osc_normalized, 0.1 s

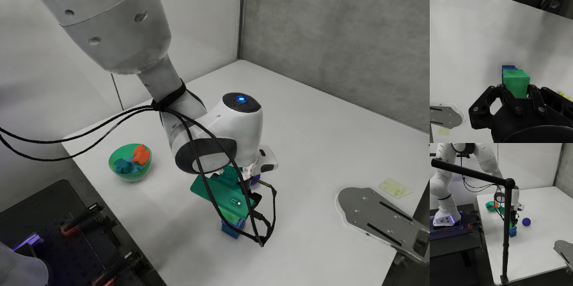R 479 -182 135, 0 0 -100, -21 98 0, 48. Camera 193 -396 705, 52 51 -68, 70 -71 0

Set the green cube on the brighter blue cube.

[0.002, 0.001, -0.001, 0.000, 0.000, 0.000, 0.82]
